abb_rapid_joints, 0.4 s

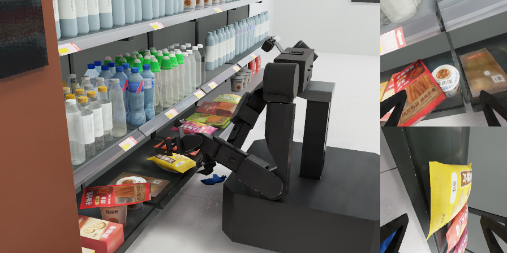R joints -40 20 106 -74 12 -32 67, 439 -94 79, 87 -13 -47, 47 -9 88, 99. L joints -2 -13 -3 113 -5 -4 -43, 441 239 273, 92 3 -38, -10 -94 -32, 99. Camera -232 1668 950, 34 -87 -34, -93 -37 0
T_ROB_R: MoveAbsJ [-40.1,19.5,106.2,-73.7,12.3,-31.9,66.6], vmax, fine, tool0;
T_ROB_R: g_MoveTo 99.3;
T_ROB_L: MoveAbsJ [-2.2,-13.0,-2.9,112.6,-4.5,-4.0,-42.9], vmax, fine, tool0;
T_ROB_L: g_MoveTo 99.3;

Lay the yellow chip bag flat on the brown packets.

T_ROB_R: MoveAbsJ [-40.3,20.4,106.4,-73.5,12.2,-31.8,65.8], vmax, fine, tool0;
